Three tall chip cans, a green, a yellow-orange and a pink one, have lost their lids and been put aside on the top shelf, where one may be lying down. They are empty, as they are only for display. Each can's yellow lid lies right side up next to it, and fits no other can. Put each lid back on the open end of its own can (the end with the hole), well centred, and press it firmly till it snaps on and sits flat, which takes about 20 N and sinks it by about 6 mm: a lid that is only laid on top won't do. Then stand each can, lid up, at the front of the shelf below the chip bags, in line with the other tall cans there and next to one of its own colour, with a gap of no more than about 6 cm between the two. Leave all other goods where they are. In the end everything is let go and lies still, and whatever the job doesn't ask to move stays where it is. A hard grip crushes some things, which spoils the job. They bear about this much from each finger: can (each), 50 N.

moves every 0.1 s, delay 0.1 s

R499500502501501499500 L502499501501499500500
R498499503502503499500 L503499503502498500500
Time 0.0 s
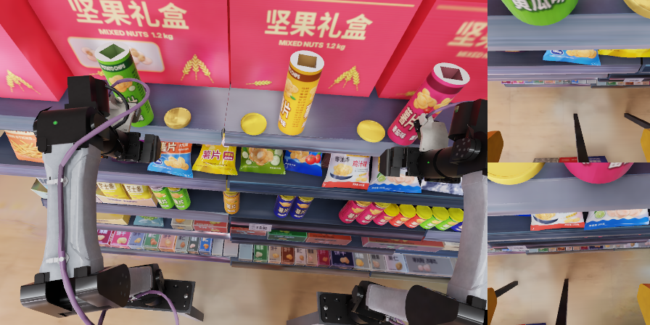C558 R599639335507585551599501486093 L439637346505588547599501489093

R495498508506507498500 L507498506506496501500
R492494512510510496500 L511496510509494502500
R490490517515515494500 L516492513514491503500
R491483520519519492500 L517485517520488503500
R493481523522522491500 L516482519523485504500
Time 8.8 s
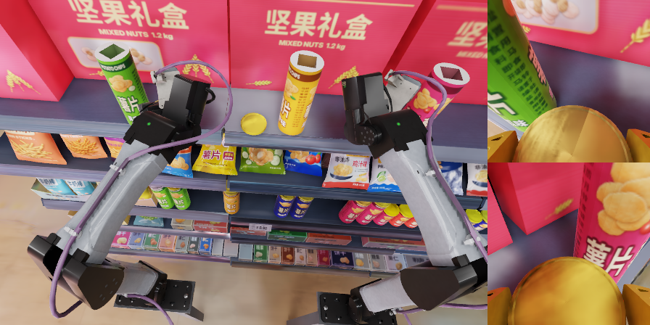C558 R591618362571535561566497425072 L457620367458544580591516539072

R506435480512504496490 L485417479520490495490
R509427476512504494490 L481410477520488496490
R508435480512504495490 L484422481520489496490
R509437477512504495490 L482426480520489496490
R509442477509503494490 L480431480517488497490
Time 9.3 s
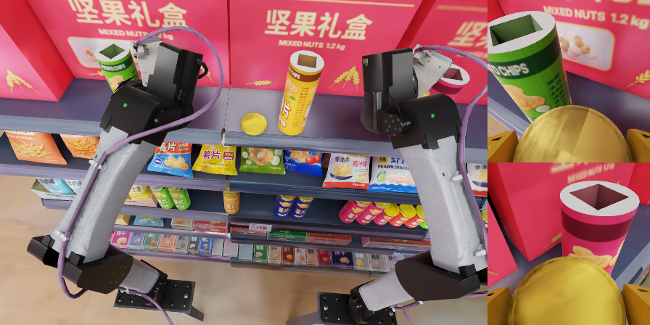C558 R592600357572528563565501424072 L453601363452538579588515545072

R507446480509503494490 L482432484518489496490
R507453481509503495490 L482440483518490496490
R506469483507504496490 L484459482515492496490
R504477487507504498490 L487465484515493495490
R502481489507504499490 L489469486516494495490
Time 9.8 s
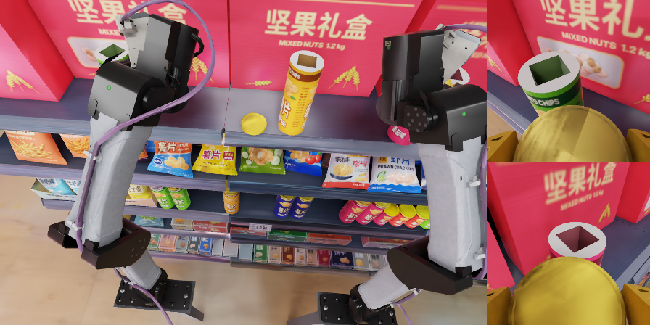C558 R594590354573524564566499425072 L452591363448535578586516549072

R502480490508503500490 L490468488517494494490
R502479489509503500490 L490467489518494493490
R503478488510503501490 L491466488519494493490
R503480490510503501490 L492468489518495493490
R503484492508503501490 L494474492515496494490
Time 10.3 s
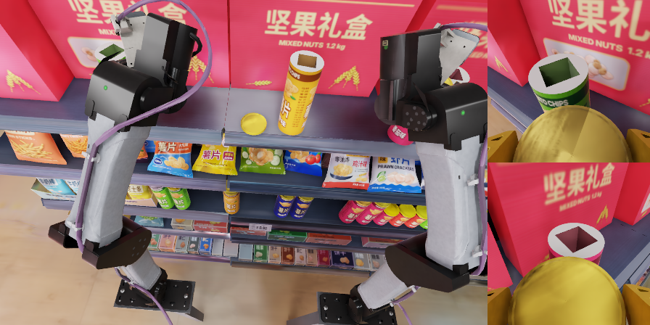C558 R594588353574522563565498424072 L450588361445533577583514553072

R502489495506502501490 L495478493512498494490
R501491496505501502490 L497482494509499496490
R501495498504500502490 L499490496506500497490
R500498500503500502490 L501497500
L503503503
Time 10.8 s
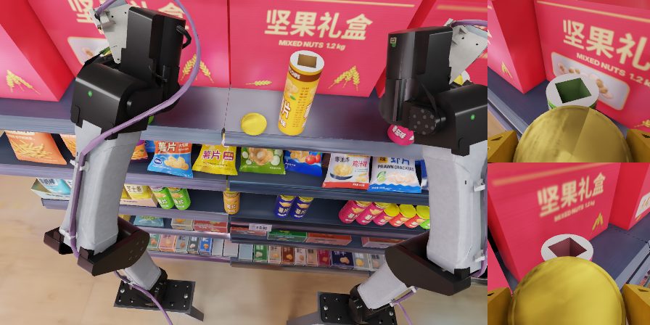C558 R594585352576519563563502423072 L448581358445526579582501557072

R499502501 L504507506497501501490
R499502501 L504508506496501502490
R500502501 L504507505496501502490
L504507505496501502490
L504507505497501501490
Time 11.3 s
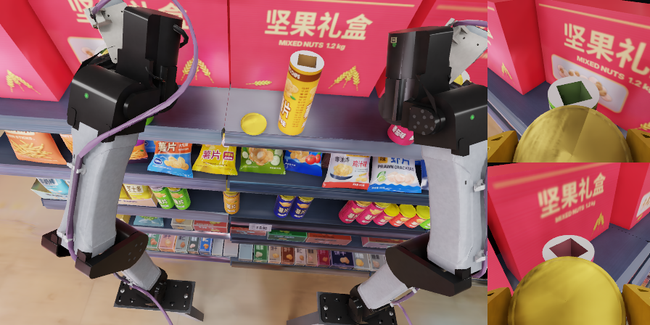C558 R594585352576518563563503423072 L448581358445525579582501557072

L503507505497501501490
L503506504497501501490
L502504503
L501502501
hold
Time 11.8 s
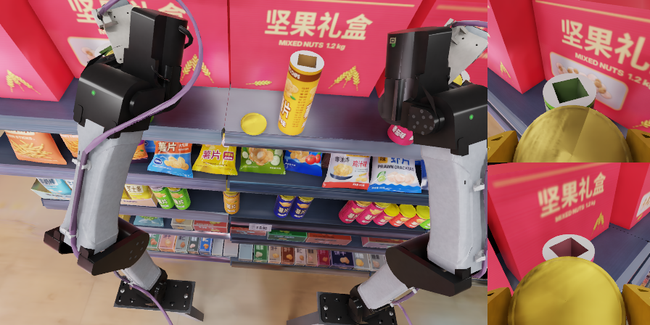C558 R594585352576519563563503423072 L449583360445527579582503557072

hold
hold
hold
L500498499
L499498499
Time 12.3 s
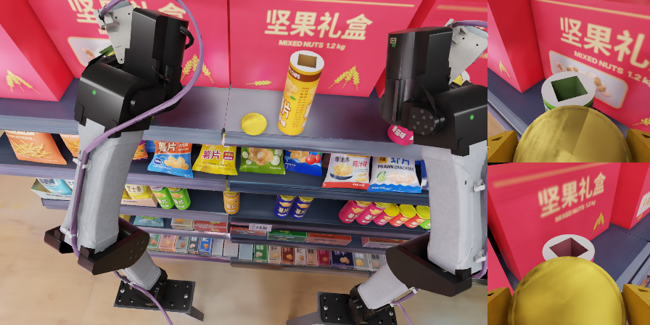C558 R594585352576519563563503423072 L449583360445527579583504556072

L499498499
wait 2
R502499501 L498498501
R503498503 L496497503
R508496507 L492495508
R514494510 L488493514501500501490
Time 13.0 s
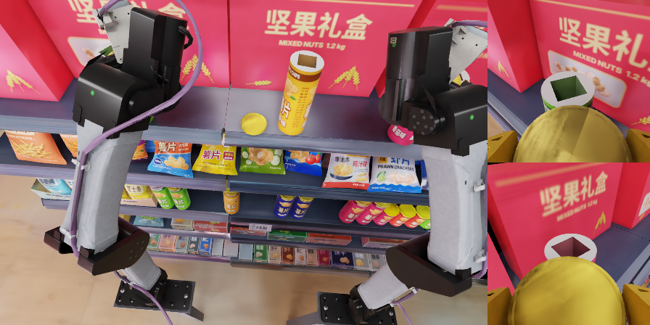C558 R594585352575519563564504423072 L448582360446527580583503555072

R519492516500500498490 L483493521
R520493522 L482493527502501502490
R519496528499498498490 L483493530503501501490
R518498531499497498490 L484493532504502501490
R516502534499497498490 L485496534503502501490
